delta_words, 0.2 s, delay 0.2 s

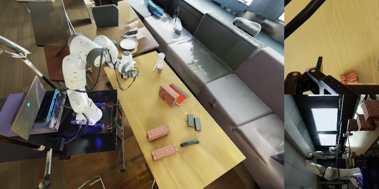R -126 1020 834, -1 100 2, -98 -1 -20, 89. Camera 1173, 1 84 54, 100 -1 0

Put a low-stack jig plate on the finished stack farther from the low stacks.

R left 32 down 16 away 68 tipnear 1 ccw 10 close 1
